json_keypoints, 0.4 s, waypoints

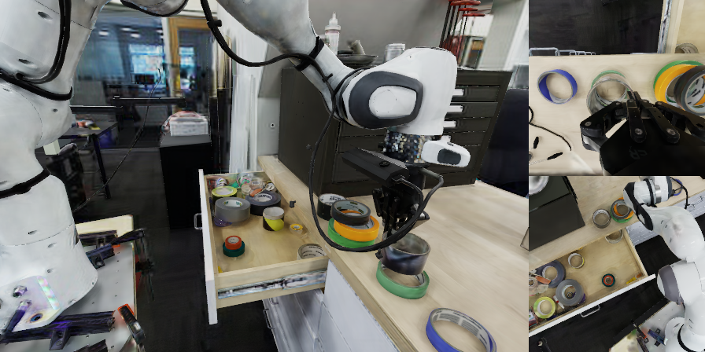R 620 -267 79, -1 -1 -100, 24 97 -2, 3. Camera 181 -546 380, 43 83 -36, 89 -45 2
{"arm": {"points": [621.5, -265.3, 199.5, 617.4, -278.1, 79.7, 622.8, -255.9, 79.3]}}

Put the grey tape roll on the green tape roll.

{"arm": {"points": [623.1, -275.3, 186.7, 620.7, -285.1, 66.7, 625.0, -265.6, 66.7]}}
